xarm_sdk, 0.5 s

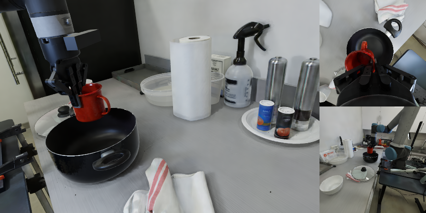R 359 -166 200, 2 3 -100, -79 -61 -3, 5. Camera 256 -678 387, 51 74 -43, 79 -60 -10
arm.set_servo_cartesian([358.7, -165.8, 200.4, -178.3, 0.6, -52.3])
arm.set_gripper_position(46)

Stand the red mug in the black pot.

arm.set_servo_cartesian([348.7, -184.8, 96.0, -178.3, 0.4, -52.4])
arm.set_gripper_position(1)
